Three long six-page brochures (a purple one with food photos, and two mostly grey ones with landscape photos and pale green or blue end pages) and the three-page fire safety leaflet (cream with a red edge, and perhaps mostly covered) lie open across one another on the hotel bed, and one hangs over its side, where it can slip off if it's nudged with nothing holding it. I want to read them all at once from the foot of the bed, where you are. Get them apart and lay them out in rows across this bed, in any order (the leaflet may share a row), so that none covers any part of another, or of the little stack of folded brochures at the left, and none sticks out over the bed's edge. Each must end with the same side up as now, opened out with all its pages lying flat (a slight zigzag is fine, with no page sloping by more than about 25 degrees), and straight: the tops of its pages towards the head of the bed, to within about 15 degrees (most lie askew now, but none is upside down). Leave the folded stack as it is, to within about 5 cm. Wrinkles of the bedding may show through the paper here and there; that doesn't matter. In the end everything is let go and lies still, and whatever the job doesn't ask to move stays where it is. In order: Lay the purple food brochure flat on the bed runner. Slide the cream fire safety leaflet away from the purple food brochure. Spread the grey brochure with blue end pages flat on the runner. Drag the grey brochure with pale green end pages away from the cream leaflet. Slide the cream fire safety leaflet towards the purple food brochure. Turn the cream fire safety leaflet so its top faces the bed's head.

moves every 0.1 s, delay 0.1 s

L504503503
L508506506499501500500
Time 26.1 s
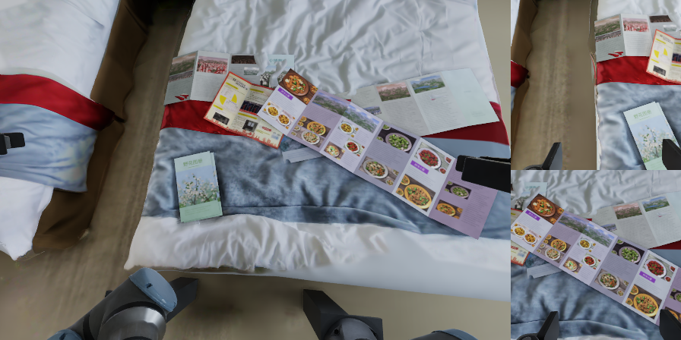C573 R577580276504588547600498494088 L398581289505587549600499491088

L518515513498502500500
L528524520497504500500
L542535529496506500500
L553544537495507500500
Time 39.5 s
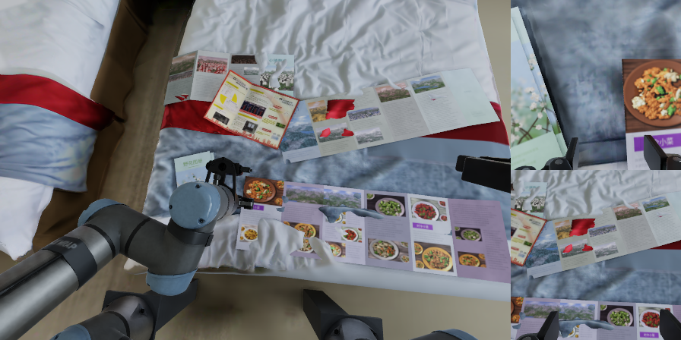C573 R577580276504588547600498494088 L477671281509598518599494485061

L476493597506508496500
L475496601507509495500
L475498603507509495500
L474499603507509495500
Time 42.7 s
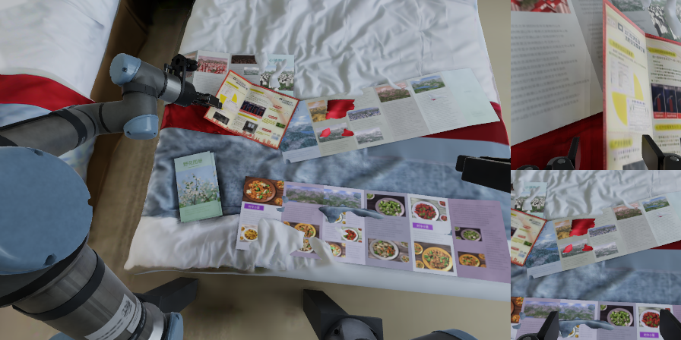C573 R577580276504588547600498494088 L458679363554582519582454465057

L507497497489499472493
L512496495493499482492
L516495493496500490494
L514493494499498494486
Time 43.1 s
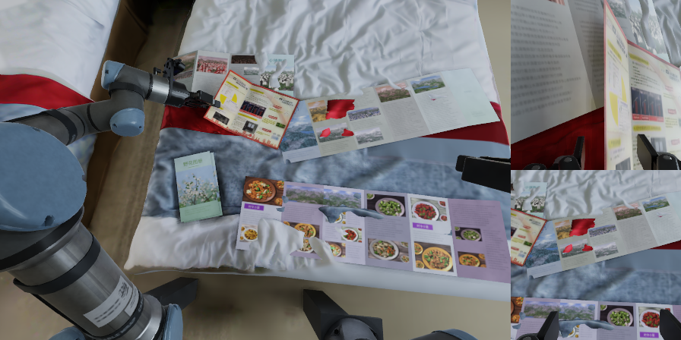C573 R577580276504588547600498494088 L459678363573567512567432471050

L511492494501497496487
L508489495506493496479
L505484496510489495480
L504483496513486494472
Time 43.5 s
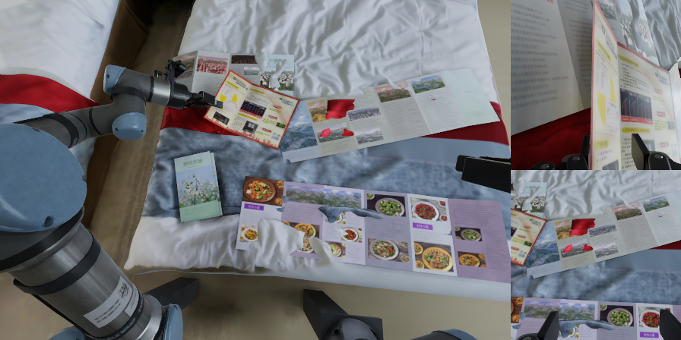C573 R577580276504588547600498494088 L462676361576564515565429472038

L503482496514484494476
L504484496512487495470
L504487496509490496475
L504490497505494497483
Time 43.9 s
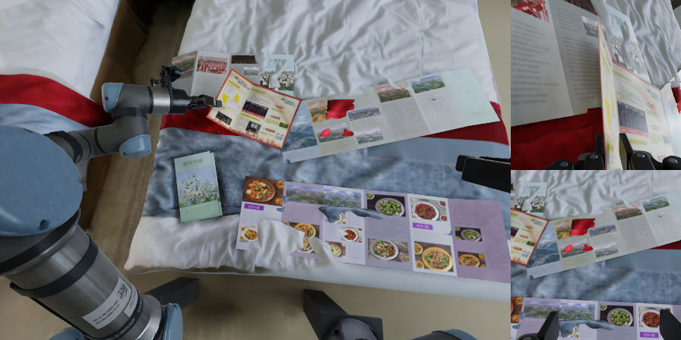C573 R577580276504588547600498494088 L463673361576558530565429472015

L503493497503497498488
L502496498501499499495
L502498498
hold
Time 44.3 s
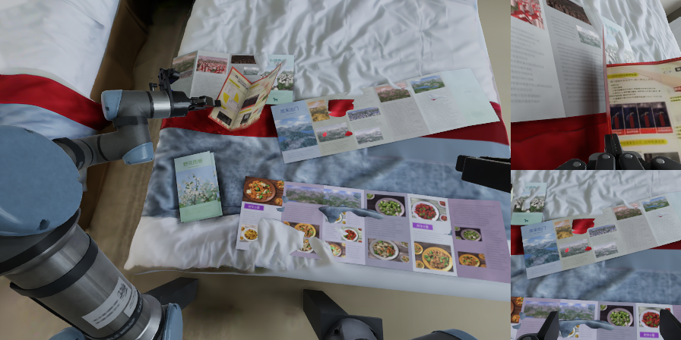C573 R577580276504588547600498494088 L464671360576555535565429472002

hold
hold
hold
hold
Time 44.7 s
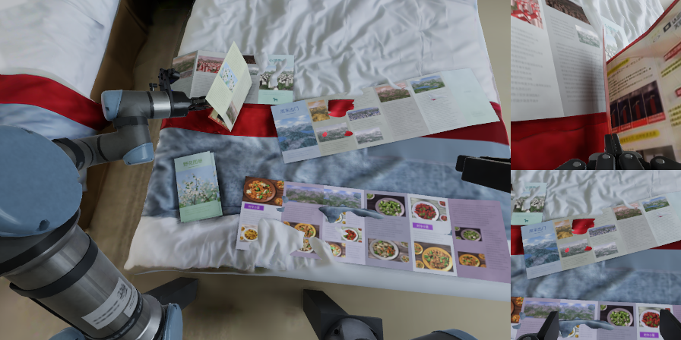C573 R577580276504588547600498494088 L464671360576555535564429472002

R499504503
R499508507
R497518516499500501492 L499499505
R495528524498500502492 L499497509500499500498
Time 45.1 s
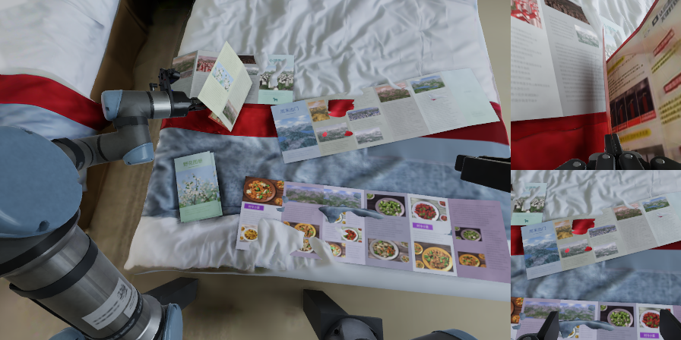C573 R577581277504588547600498494088 L464670360576555535564429472002

R492543536498500503482 L498494521500497500498
R490554546497500504482 L497492531500496500498
R488565555497500505479 L496492547500494501498
R487571561497500505480 L495491560500493501498
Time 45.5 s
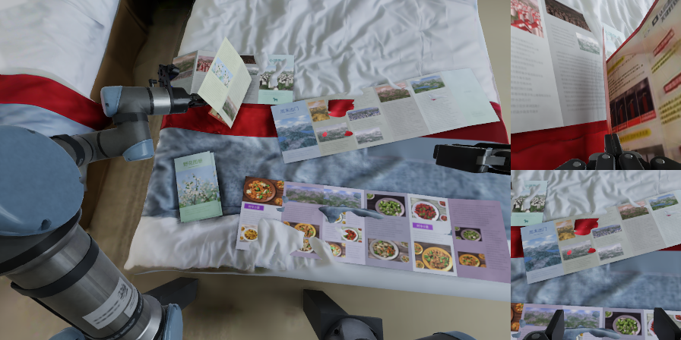C573 R575590285502589546600500494075 L464669364575555536565429473002

R486576564496500506478 L494493573500492501498
R486578566496500506480 L494496581500491500498
R486580567496501506478 L494498586500490500498
R486580567496501506479 L494500589500490500498
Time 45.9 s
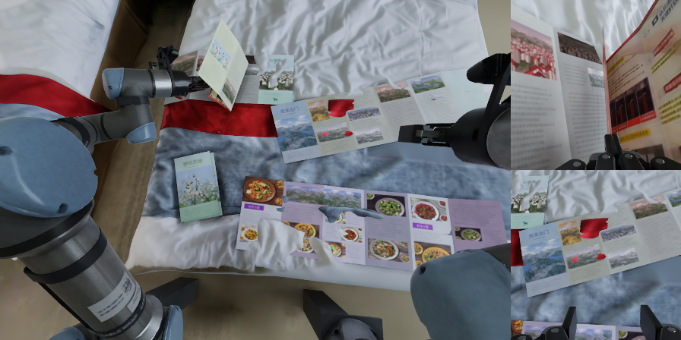C573 R572607300498590543600505494055 L462667380573555541567429477002

R486580567496501506478 L493501591500490500498
R486581567496500506479 L493501591500490500498
R486581567496500506477 L493502591500490500498
R486579568497500506479 L493502591500490500498
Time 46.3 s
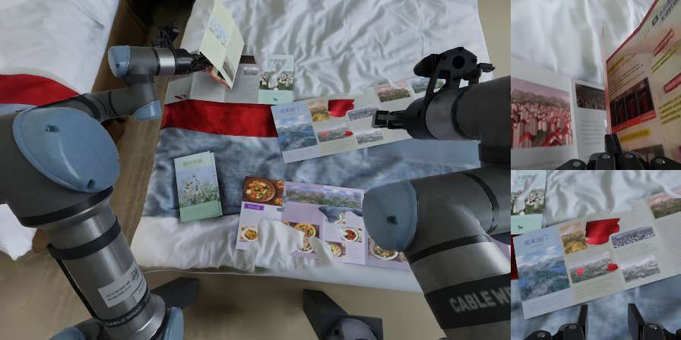C573 R568626317494591540599510493034 L461667402569555547568429483002

R486578567497500505479 L493502591500490500498
R486576565497500505480 L493502591500489500498
R487568558497500505483 L493502589500490500498
R489560551497501504485 L493502587500490501498
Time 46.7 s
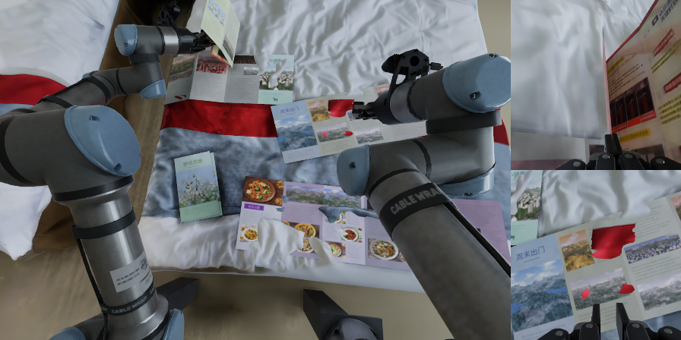C573 R565645333490592537599514493014 L459667424565555552570429489002

R492547540498501503490 L494502578500491501498
R494536530498501503492 L495502569500492501498
R496523520 L496502553500494500498
R498514512 L497502539500495500498
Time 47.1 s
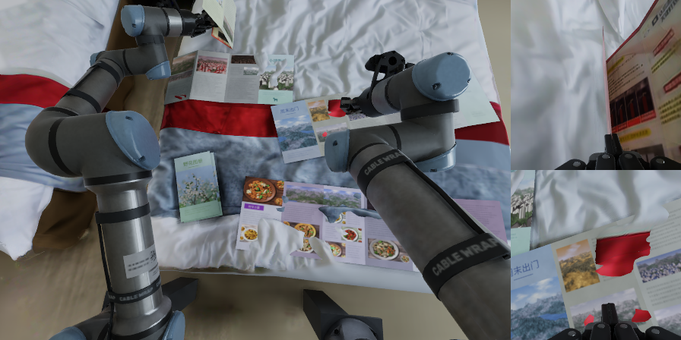C573 R562657343487593536598517492001 L458667444560556557571429494002

R499507507 L495508525500497501514
R499504503 L493515515500498502510
R500502502 L487521508500499510527
L481525505500499518527
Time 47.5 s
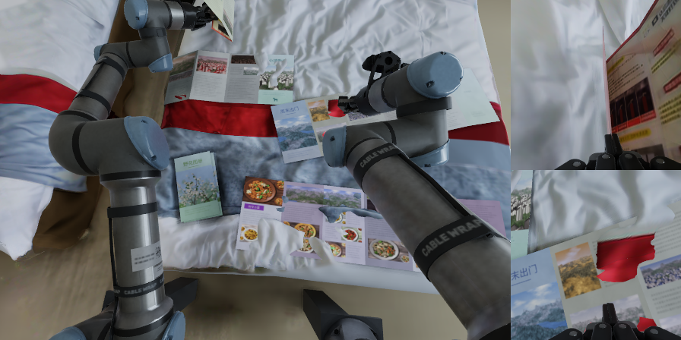C573 R562660345486593535598518492000 L457668451558556559571430496006

L476526504501500526536
L474526503501500533532
L474522503502500538536
L475520503502500542527
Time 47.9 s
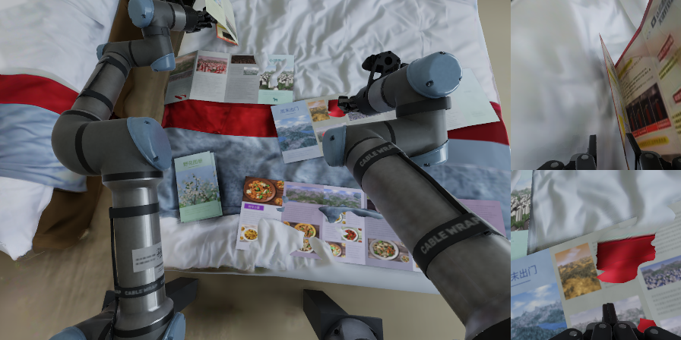C573 R562660345486593535598518492000 L452674452546566560583445496034

L479517502502500542523
L482513502502500541515
L487507502502500533508
L491504501501500526500
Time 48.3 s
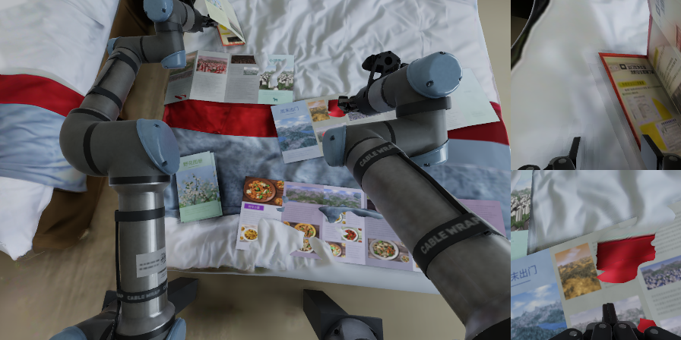C573 R562660345486593535598518492000 L447679453521577561597476496058

L495504501501500517500
L497504500500500510500
L498503500500500506500
L499503500
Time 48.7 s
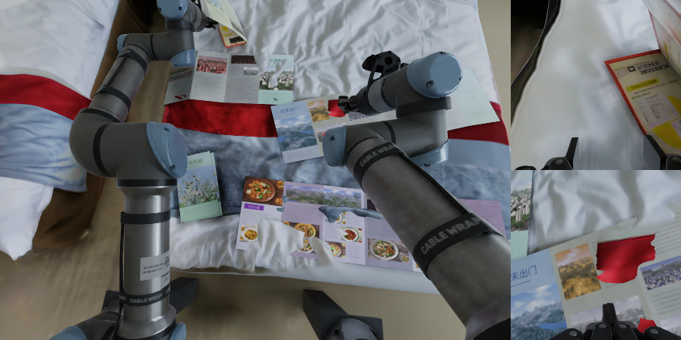C573 R562660345486593535598518491000 L445679453508579561600494496061

L499503500
L499503500
L499502500
hold
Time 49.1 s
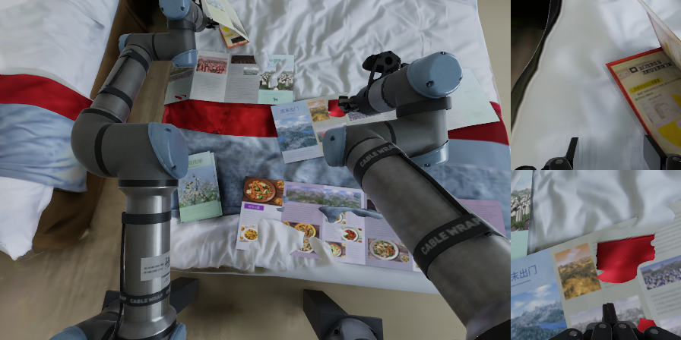C573 R562660345486593535598518491000 L445679453507579561600495496061

hold
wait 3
L502500499500500498500
L504500498500500497500
L508499495501500494485
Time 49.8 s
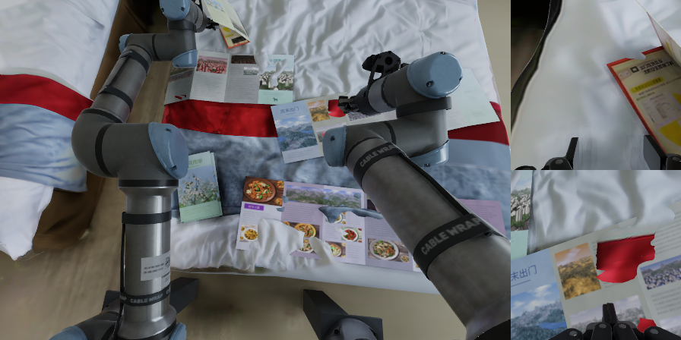C573 R562660345486593535598518491000 L445680453507579561600495496061

L511499493501499491485
L517495489501499487468
L521495487501499483468
L524495485501499481461
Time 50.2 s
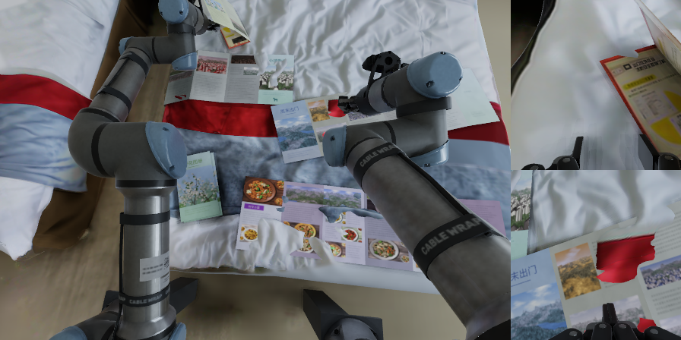C573 R562660345486593535598518491000 L448681451512578562599488496049

L526495483502499480467
L528495484502498480467
L529496484502498480474
L530497487501498481481
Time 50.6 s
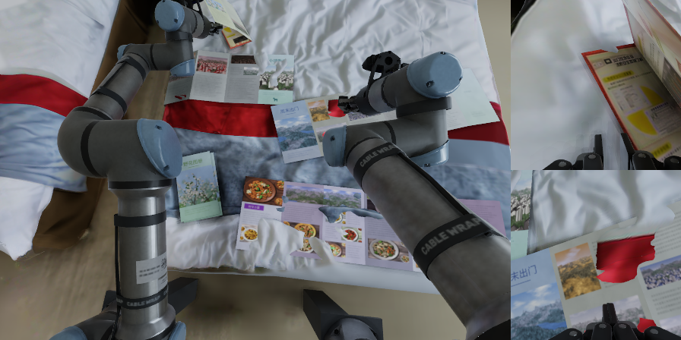C573 R562660345486593535598518491000 L454680447524574563596472497016

L531498488501498482488
L532500490501498483493
L533501492501498484500
L532501493501499486500
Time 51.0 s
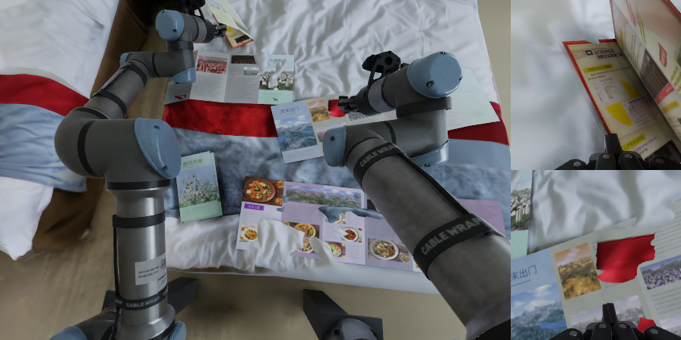C573 R562660345486593535598518491000 L461680445533569564591458498002

L529504493501499487500
L523505494500499490500
L518504495500499492500
L512503497500499495500
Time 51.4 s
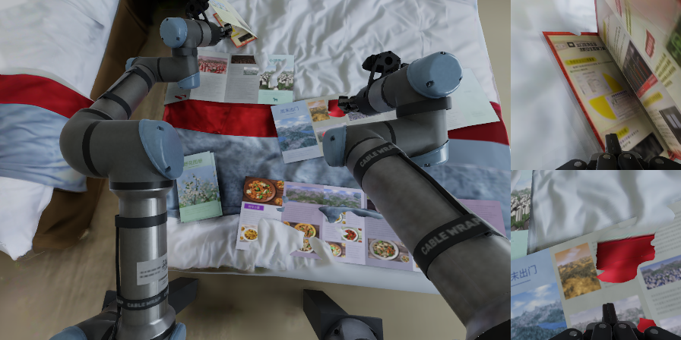C573 R562660345486593535598518491000 L469680443540564565585448499001

L508502498500500497500
L504502499
L503502499
L502501499
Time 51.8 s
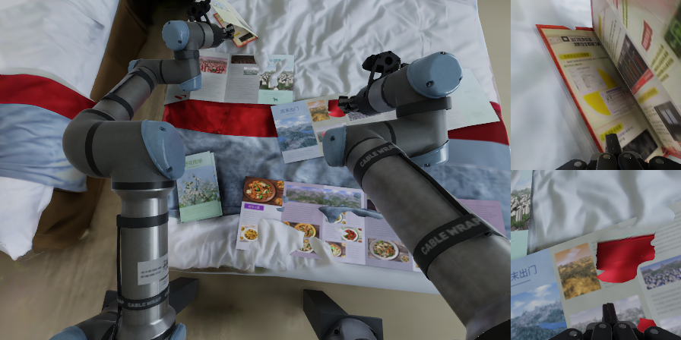C573 R562660345486593535598518491000 L470681443542563565584446499001

hold
hold
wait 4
L500500497
L501500495500499499500
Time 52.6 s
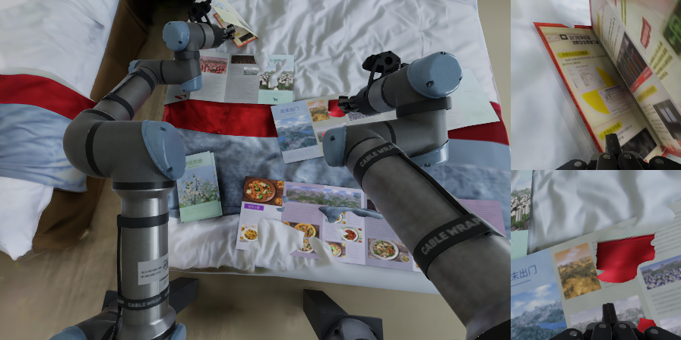C573 R562660345486593535598518491000 L471681442542563565584445499001

L503498488501497498500
L505495483501496498500
L508494475501494497514
L509494468501493497500
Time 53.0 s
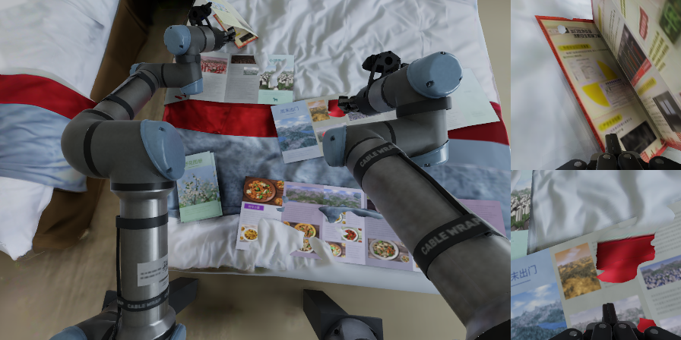C573 R562660345486593535598518491000 L472682440542563566583444500001

L512493468502491497507
L515492469502489496507
L519489477503484497504
L522488485504481497500
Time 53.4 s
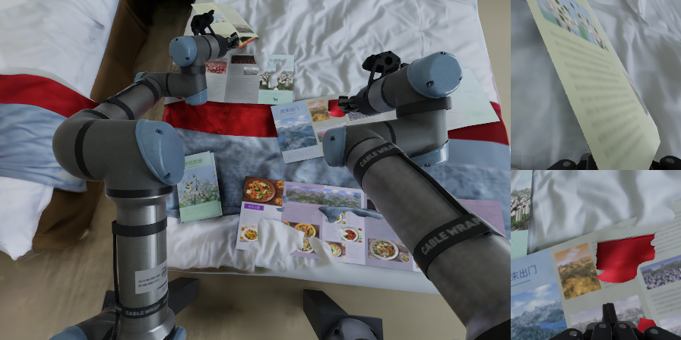C573 R562660345486593535598518491000 L474681432539561569581442506013

L526485495504476497507
L529484502505473497510
L531483507505471497513
L532482511505470497511
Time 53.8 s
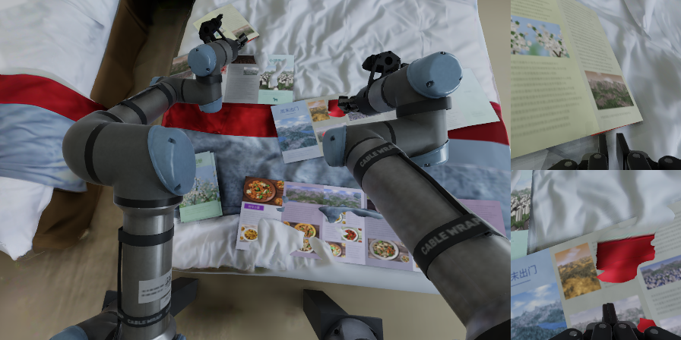C573 R562660345486593535598518491000 L482678430524558578577440521016

L529485511504471498512
L527486510504473498510
L521489508503479498508
L517491506503484499505
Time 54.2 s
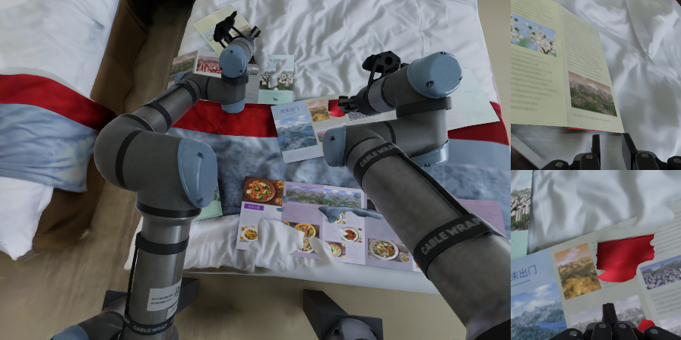C573 R562660345486593535598518492000 L488675433508555583570438535025

L511494504502489499500
L506496503501494500500
L503497502501496500500
L501498501
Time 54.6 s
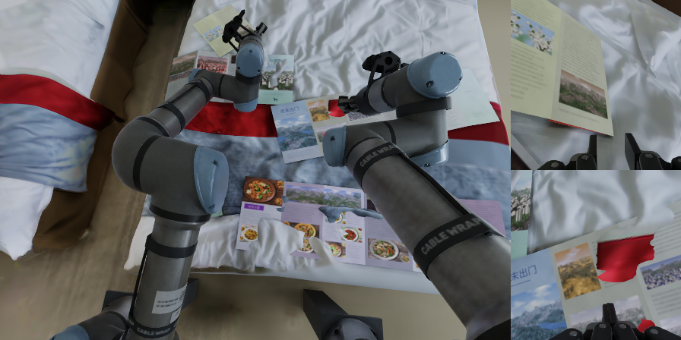C573 R562660345486593535598518492000 L491673434500554584565436541029

hold
hold
hold
hold
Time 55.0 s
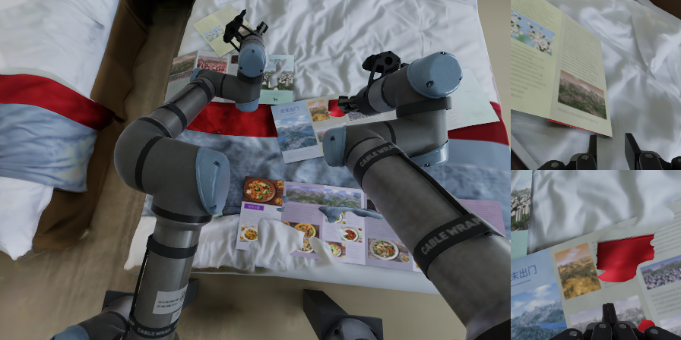C573 R562660345486593535598518492000 L491673434499553585565436541029

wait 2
R500501500 L501498496
R499502500 L502495492499501500500
R499504500 L505491479497503501500
R499507500 L509485467495504502500
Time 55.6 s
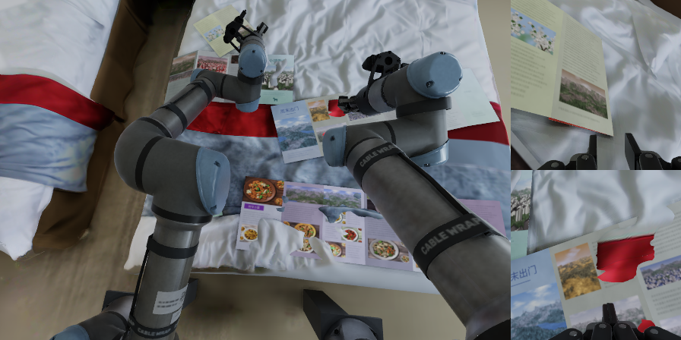C573 R562660345486593535598518492000 L491673433498554584565436542029

R499510500 L514483449491508503505
R500512499 L518483434488511505505
R500514499500499499500 L521487419483514506510
R500516499 L524491408479517508510
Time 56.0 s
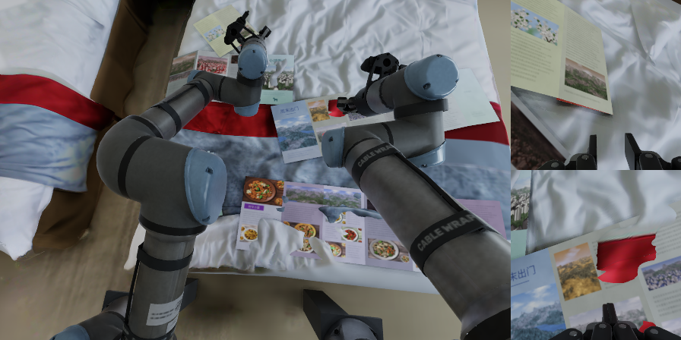C573 R562662346486593535598518492000 L494670423502559581569441542030

R500518499 L525494400477519509512
R500519499 L526497396475521509510
R500521499 L527498393474521509512
R500522499 L527499392473522510509
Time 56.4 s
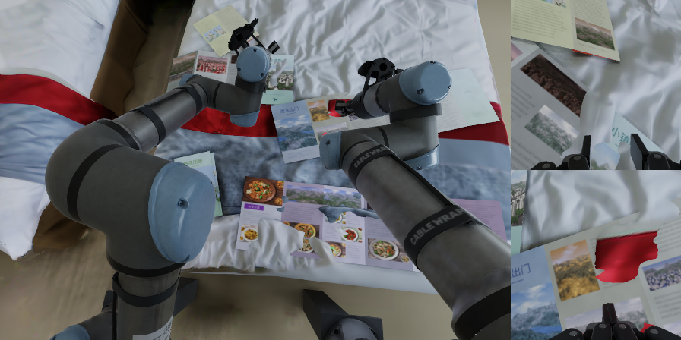C573 R562666346487593535598517492000 L500669400508573567579454541040

R500523499 L527499392473522510512
R500524499 L526500392473522510510
R500523499 L525501394474521510511
R500522499 L525502397475521509509
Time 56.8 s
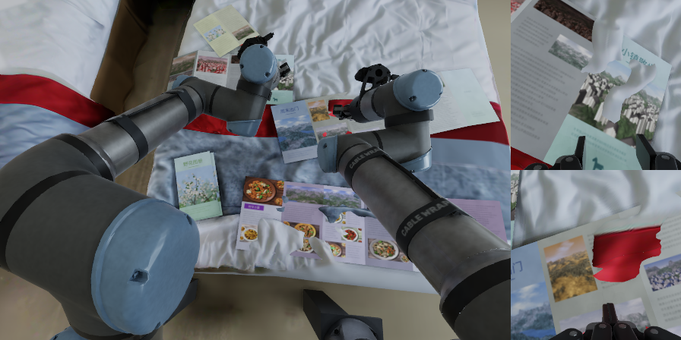C573 R562671346487593535598517492000 L507669375512587547589470534050

R500519499 L522507406478518508509
R500517499 L520512414481516507506
R500514499 L517520429485512505505
R500512499 L514526442489509504500
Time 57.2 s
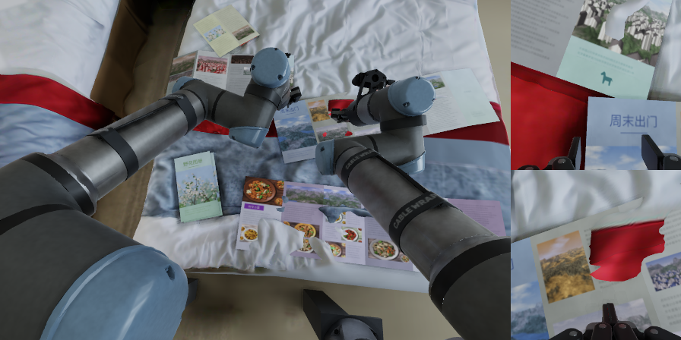C573 R562675346487593535598517492000 L513671352511595528595482524058

R500510499 L510528457493506502500
R500509499 L507529469496503501500
R500507499 L505524479
R500506499 L503521485
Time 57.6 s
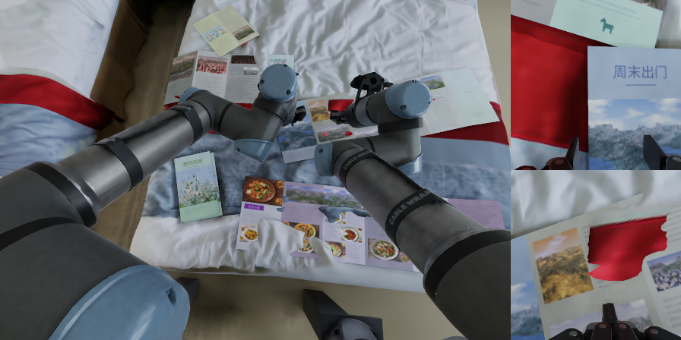C573 R562678346487593535598517492000 L516677340510597520597486520061

R500504499 L502515490
R500503499 L501509494
R500502499 L501505496
R500502499 L500503498
